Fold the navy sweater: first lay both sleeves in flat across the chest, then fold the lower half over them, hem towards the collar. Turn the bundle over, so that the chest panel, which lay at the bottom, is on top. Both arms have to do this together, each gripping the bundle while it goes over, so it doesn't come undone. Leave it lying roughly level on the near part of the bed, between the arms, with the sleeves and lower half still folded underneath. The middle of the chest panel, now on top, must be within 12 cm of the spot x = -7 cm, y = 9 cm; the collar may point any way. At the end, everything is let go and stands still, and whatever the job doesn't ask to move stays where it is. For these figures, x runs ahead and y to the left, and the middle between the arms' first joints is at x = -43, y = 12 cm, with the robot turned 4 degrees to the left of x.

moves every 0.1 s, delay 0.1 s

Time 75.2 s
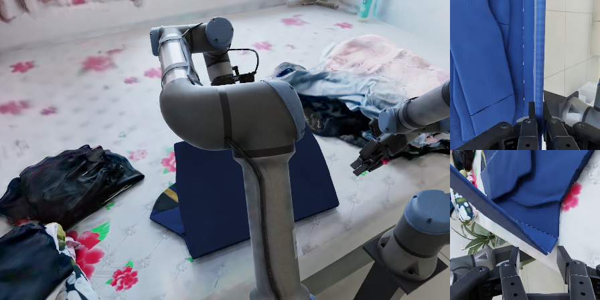C541 R601688441421551466547586520043 L506656447525573437527432432007

L495511510498499499514
L495512510498500499514
L495513510499500499514
L495513510499500499505
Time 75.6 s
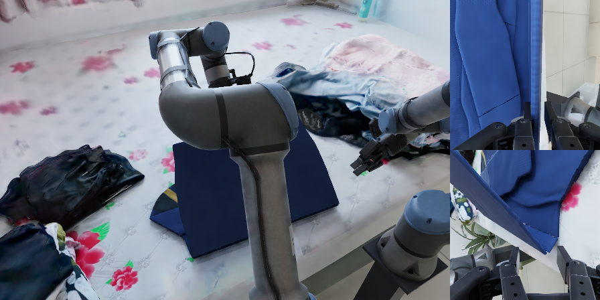C541 R601688441421551466547586520043 L505660451526571435527430434019

L495512510
L495512511499500500500
L495512510498500500500
L494513509
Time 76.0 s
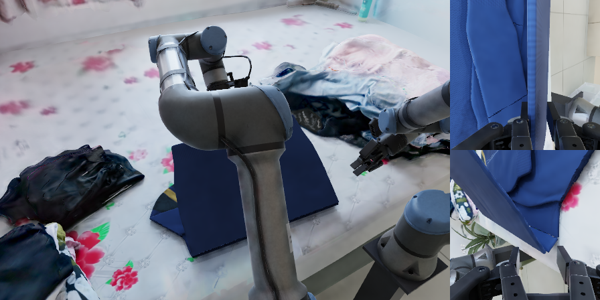C541 R601688441421551466547586520043 L503665455527570434526429435021

L496509506
L496509506
L497511506499500499500
L496515508
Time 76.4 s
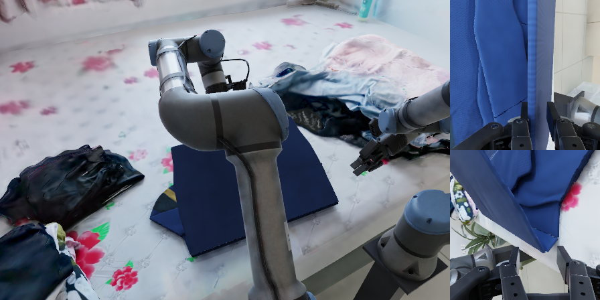C541 R601688441421551466547586520043 L502668457527569433526428436021

L496514507
L496514507
L496514508499500500500
L496515508
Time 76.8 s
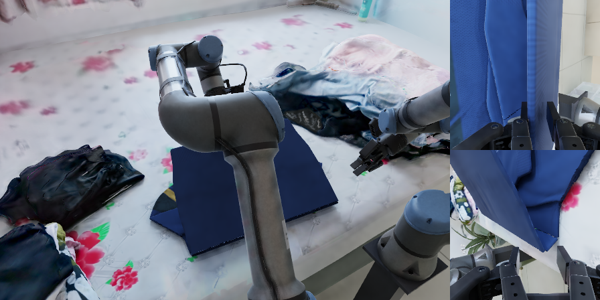C541 R601688441421551466547586520043 L501673460527569433526427436021

L496514508498500500500
L497510504
L497510504499500500507
L497512503500500500507
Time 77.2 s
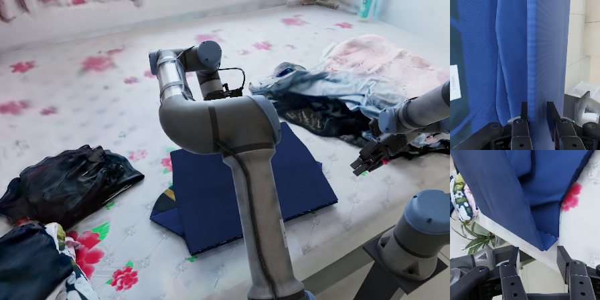C541 R601688441421551466547586520043 L500678462527567431526426438022

L496516505500500500507
L496516505
L497517505
L497516505
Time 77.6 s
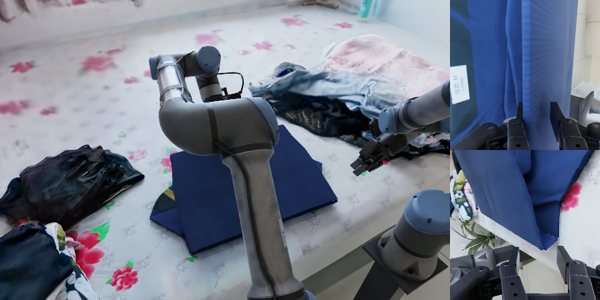C541 R601688441421551466547586520043 L499684464527567431526426438029

L497516505
L497516505
L497511503
L498511502499500499506
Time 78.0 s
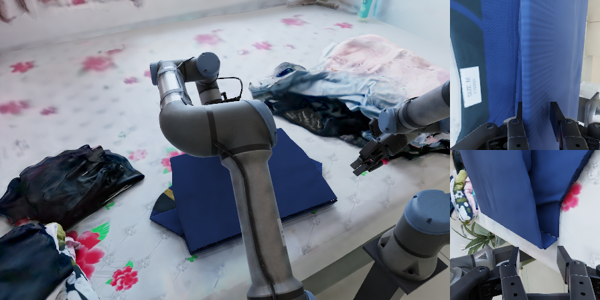C541 R601688441421551466547586520043 L499689465528567431526426438029

L498512502499500499506
L498517502500500500505
L498516502
L498517501
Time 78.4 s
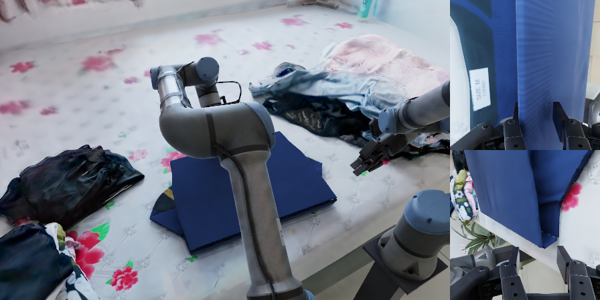C541 R601688441421551466547586520043 L498695466528567431525426438035

L499515502
L499518502
L498517502
L499512501
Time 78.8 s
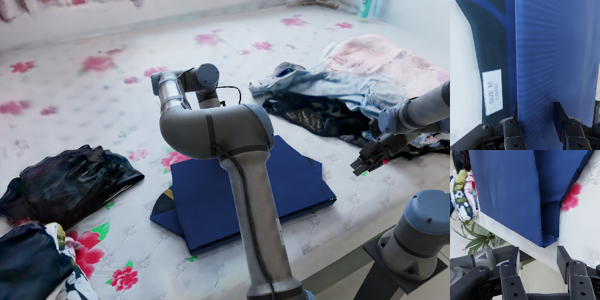C541 R601688441421551466547586520043 L498699467528567431525426438035

L499508500
L499505499
L499509500
L499511500
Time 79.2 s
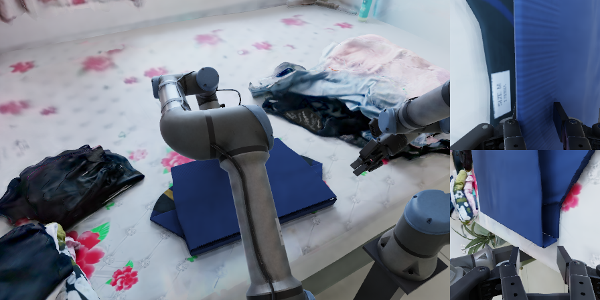C541 R601688441421551466547586520043 L498702467528567431525426438035

L497510505
L495506510
L492503515500500500505
L492502516500500500505
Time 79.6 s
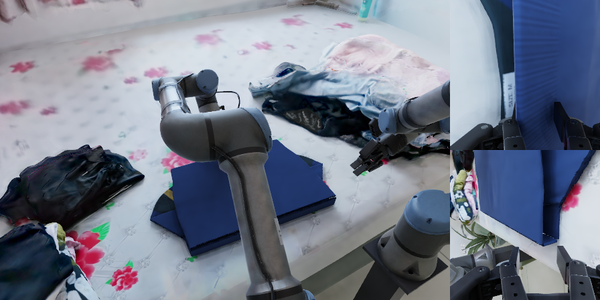C541 R601688441421551466547586520043 L497705469528567431525426438036

L492502516500500500505
L493501515
L494495511503500501500
L495489507507500503500
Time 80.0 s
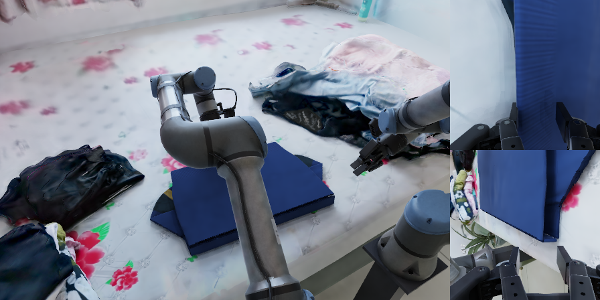C541 R601688441421551466547586520043 L495705475528567431525426438041

L496485505509500504500
L496484506509500504500
L498484504507500503500
L500483501507500503500
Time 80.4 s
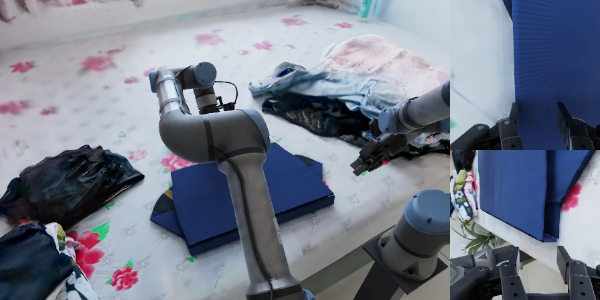C541 R601688441421551466547586520043 L493700477525575439528434430041

L500482500506500503500
L500482500506500503500
L499482501506500503500
L500483500506500503500
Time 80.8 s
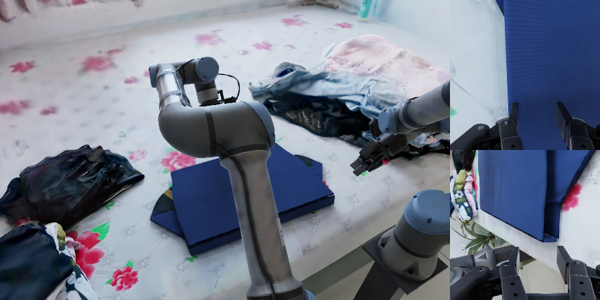C541 R601688441421551466547586520043 L493695477522580444530440426041

L500489500504500502500
L500495500
hold
hold
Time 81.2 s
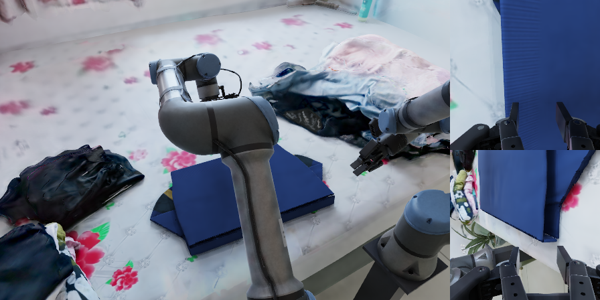C541 R601688441421551466547586520043 L493692477521583448531444423041

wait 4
L497498499500499499500
L490498494499496499500
L478498487499492498500
L467499478498488498500
L458499471497485496500
L452499463496482496500
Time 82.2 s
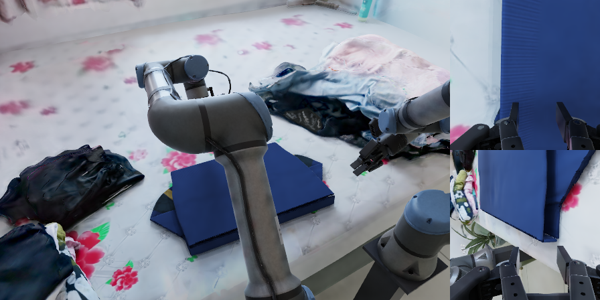C541 R601688441421551466547586520043 L485691472528581449538442428041

L448498454496479495500
L448498446497476495500
L451498439496473493500
L456500433496472493500
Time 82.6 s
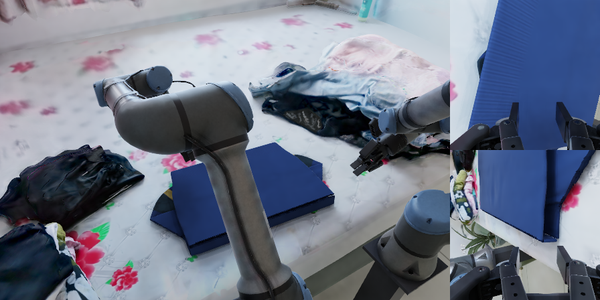C541 R601688441421551466547586520043 L466690455546577455552436443041

L463500428496471492500
L471501425497470492500
L481501426497469492500
L490503428497469492500
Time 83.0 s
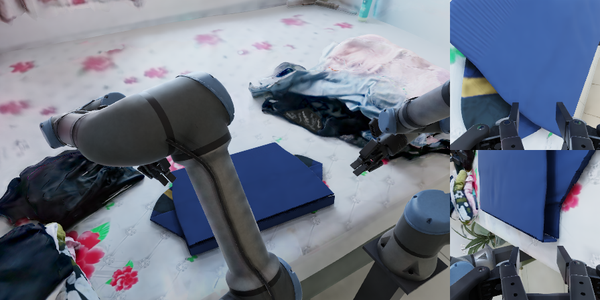C541 R601688441421551466547586520043 L452690429567569473562428468041

L500504432497470492500
L507504438498471492500
L514505445498473492500
L518505453499474492500
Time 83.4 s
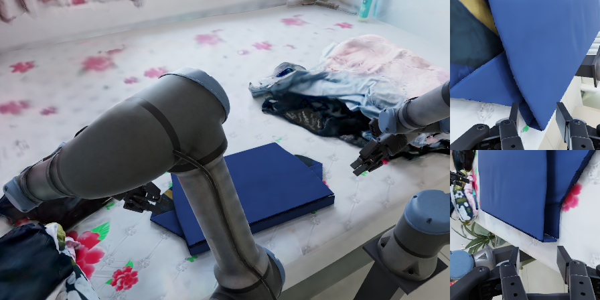C541 R601688441421551466547586520043 L452691405579562499561421494041

L521506461499476493500
L522505469499478494500
L521505477499482494500
L518505483500485495500
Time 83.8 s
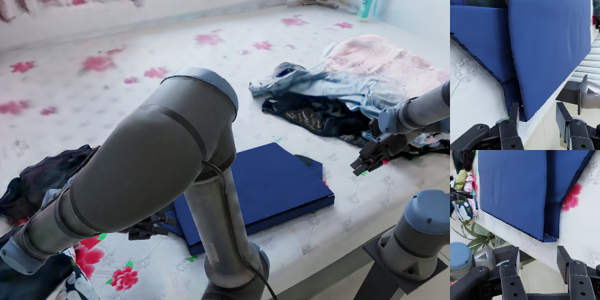C541 R601688441421551466547586520043 L459693391581555522553416513041

L514504489500489496500
L509502494500493498500
L504501498
hold
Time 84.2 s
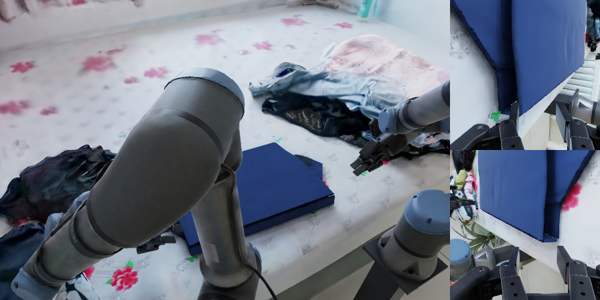C541 R601688441421551466547586520043 L464694387580552532548414520041

hold
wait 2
R495503498 L501502500
R490506497 L501503500
R486509495 L501503500
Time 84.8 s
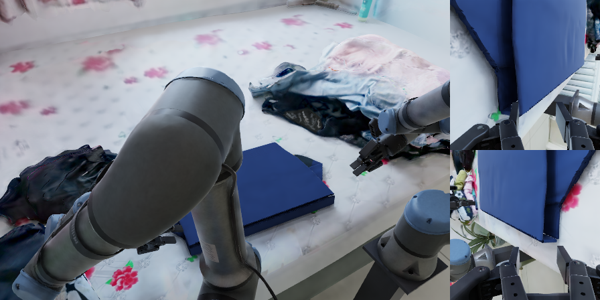C541 R600689441421551466547586521043 L464695387579551532548414520041

R488508496 L501503500
R488509496500501500500 L501503501
R488509496 L502504501
R486509495 L502504501
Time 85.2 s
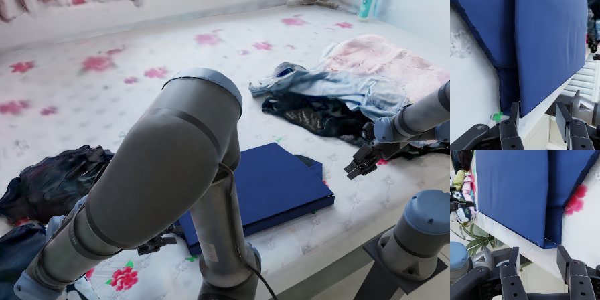C541 R595693440421551466547586520043 L464696387579551532547414520041

R487508496 L503504500
R487508496 L503503501
R488509495 L504504501
R487509495500501500500 L504504502
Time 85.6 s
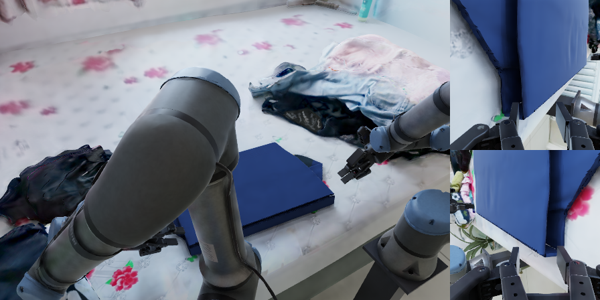C541 R591695439421551466547586520043 L465697387579551532547414520041

R488508495 L503504501
R488508495 L504504502
R488508495 L505506502
R487509495 L507506503
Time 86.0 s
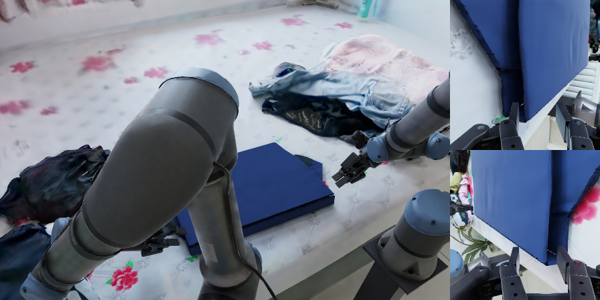C541 R587698437421552467548586520043 L466699388579551532547414520041

R488508495 L506506502
R489507495 L508506503
R490506495 L509506504
R491505496 L511506505
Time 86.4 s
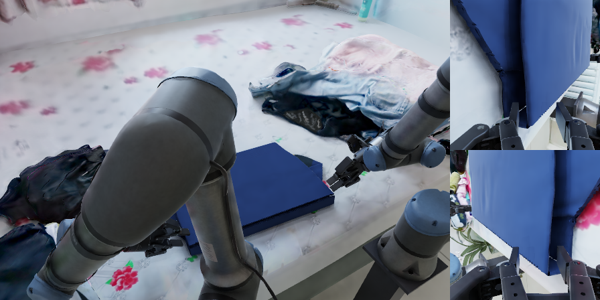C541 R582701435421552467548586520043 L469701389579551532547414520041

R492505496 L509505504
R493504497 L509505503
R495503497 L506503502
R496503498 L505503502
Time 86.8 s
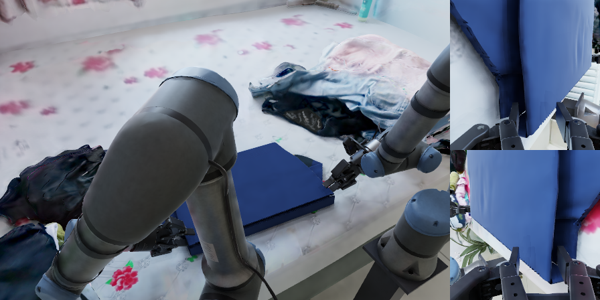C541 R580703434421552467548586520043 L471703390579551532547414520041

R496503498 L504503502
R496503498 L504503502
R497501498 L504502501
R499500499500501500460 L502501501500500500460
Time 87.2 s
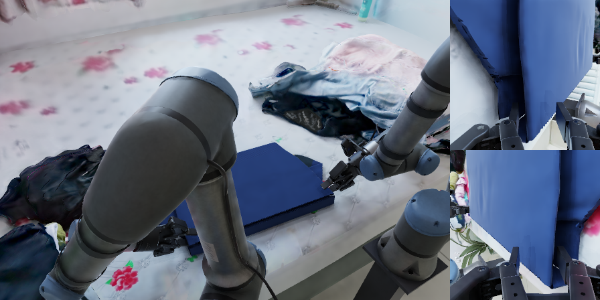C541 R578704434421552467548586520043 L473704391579551532547414520041

R500500499500501500460 L501500500500500500460
R500500499500500500460 L500500500500500500460
R500500500500500500475 L500500500500500500475
R500500500500500500483 L501500500500500500481
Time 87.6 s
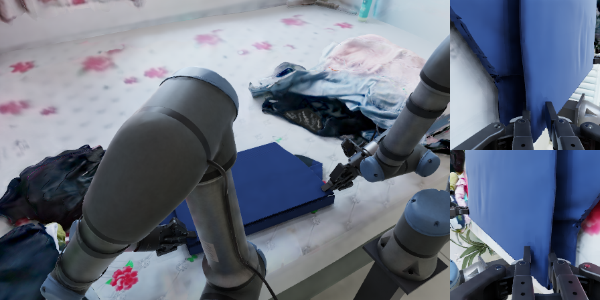C541 R578704434421552468548586520018 L473704391579551532547414520018

R500500500500500500483 L501499500500500500481
R500500500500500500483 L501500500500500500481
hold
hold
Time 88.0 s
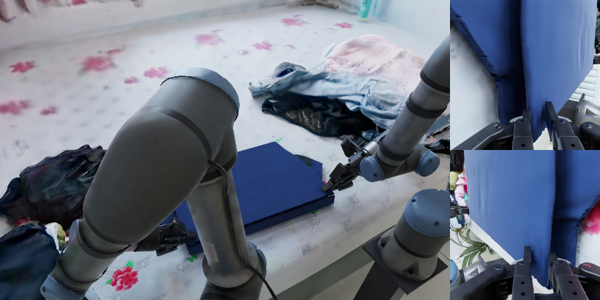C541 R578704434421552467548586520018 L473704391579552533548414520018

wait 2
R499494501499501499490 L500494500499499499490
R499488501497502499490 L500488501497498499490
R499483501496503498490 L500482501496498498490
R499484501496503499490 L500484501496498498490
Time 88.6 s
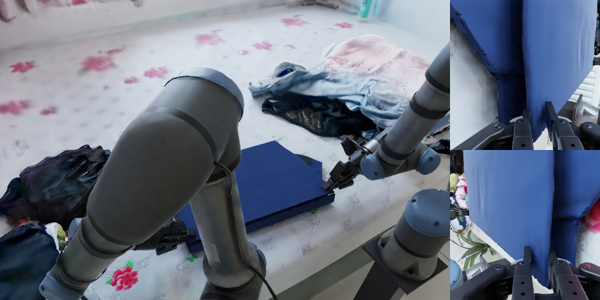C541 R578701434421552467549585517018 L473701391579552533547414522018

R499490501 L501490500
R500496500 L501497500
hold
hold
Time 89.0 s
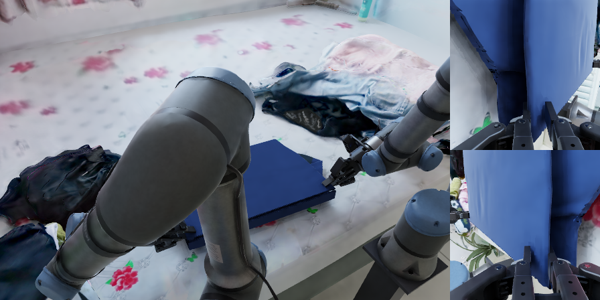C541 R578698434421552468550585514018 L473698391579551532545414525018

hold
hold
R499494501499501499490 L501494501499499500490
R499488501497502499490 L500488501497498499490
R499483502496503498490 L500483502496497498490
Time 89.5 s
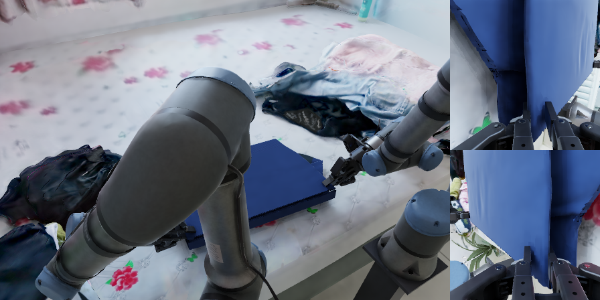C541 R578697434421552468551585513017 L473697391579552532545415526018

R499482502496503498490 L500483502496497497490
R499482502496503498490 L500483502496497498490
R499483502496502498490 L500482501496498498490
R499484501496502499490 L500482501495498498490
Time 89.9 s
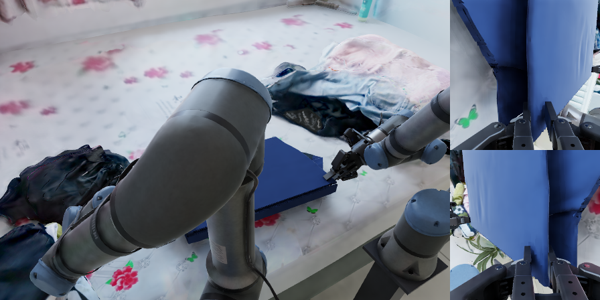C541 R578691434421552468553585506017 L473691391579551533542415532017

R499484502496503499490 L500484501496498498490
R498484502496503499490 L500485502496497499490
R498483503496503498490 L500484503496497498490
R498482503496503498490 L499483503495497498490
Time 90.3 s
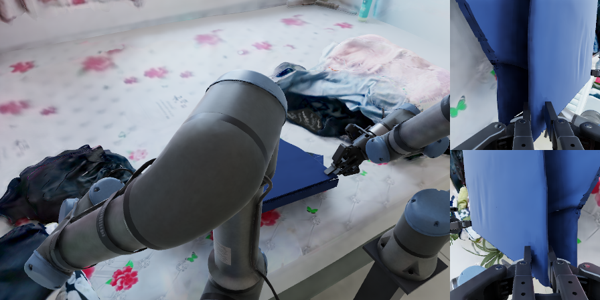C541 R578686435421552467555584500017 L472686392579552532539416538017

R498483502495503498490 L500483503495497497490
R498483503495503498490 L500483502495497498490
R498483503495503498490 L500483503495497498490
R498483503496503498490 L500483503496497498490
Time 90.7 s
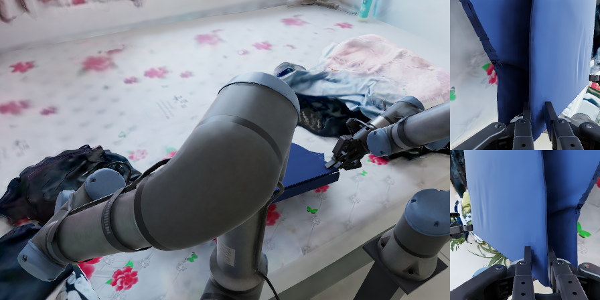C541 R577680436421552467557582493017 L472680393579552532535418545017

R499487502497503499490 L500486502497498498490
R499487502496503499490 L500486502497497498490
R498486503495503499490 L500485503495497498490
R498482504495503498490 L499483504495496498490
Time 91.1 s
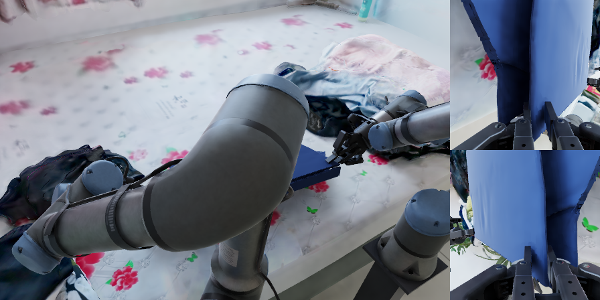C541 R577675437421552467558580487017 L472674393579551533532419550017

R498483504495503498490 L499483504495497497490
R498483503495503498490 L499483503495497497490
R497484503495503498490 L499483503495497497490
R498483503495503498490 L499484503495497498490
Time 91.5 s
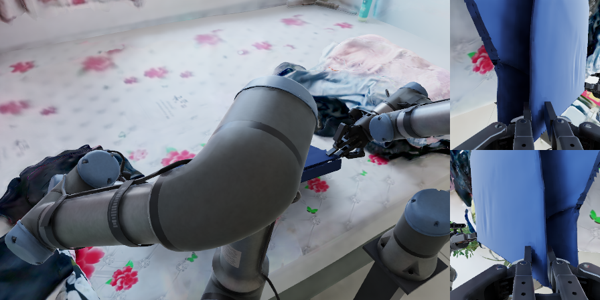C541 R576669438421552467559578479016 L471669395580551532527422556016

R498483504495503498490 L499484504495497498490
R498484504494503498490 L499484504495496498490
R497484505494503498490 L498483505495496497490
R497483505494503498490 L498483504495496497490
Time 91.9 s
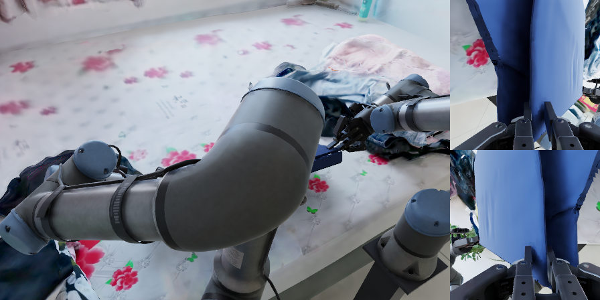C541 R576663439421551466561574472016 L470663396580551533522425562016

R497483505494503498490 L498483505494497497490
R498483504494503498490 L499484504494496497490
R498489503496502499490 L499489503496498498490
R498489503496502499490 L499490503496497498490
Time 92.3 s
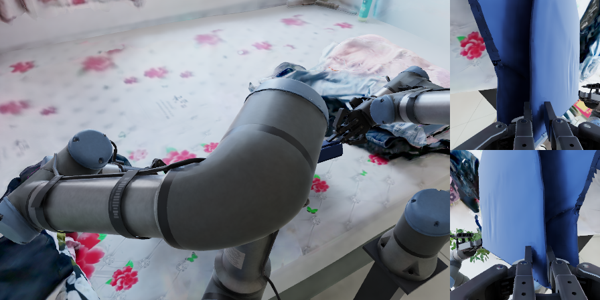C541 R575658441421551465561570464015 L470657397580551533517429569015

R497488504494503498490 L498488505495497497490
R497484506492504497490 L498484506493495496490
R497484506492504497490 L498484506493495496490
R497486506494503497490 L498486505494496497490
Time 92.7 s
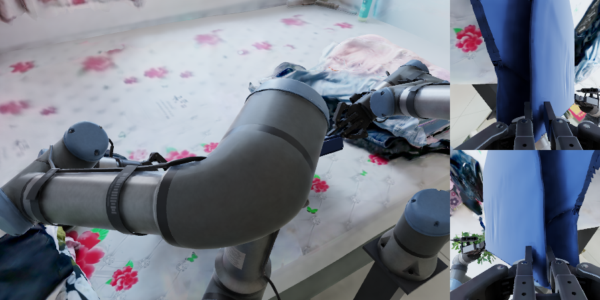C541 R575653442421550464562565456015 L469653399580550533511434574014

R496486506493503497490 L498486506493496497490
R496486507492503497490 L497486507492495496490
R496485508490504496490 L497485507491494495490
R496486507491503497490 L497486507492495495490
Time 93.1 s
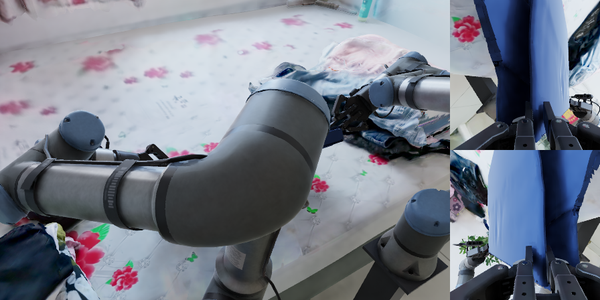C541 R573648444422550462562558448014 L468648401580550533503441580013

R496487508491503496490 L497486507492495495490
R496487508491503496490 L496487508491494495490
R495486509489504495490 L496486508490493494490
R496490506492503496490 L497489507492495496490
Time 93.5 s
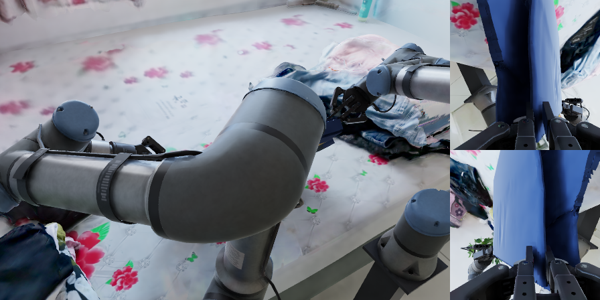C541 R572643447423549460562549439013 L466643403581548534494450586012

R496490507491502496490 L497490507492495495490
R496490508491502496490 L497489508491495495490
R495487510489503495490 L496487510489493494490
R494488510488503494490 L495487510488493494490
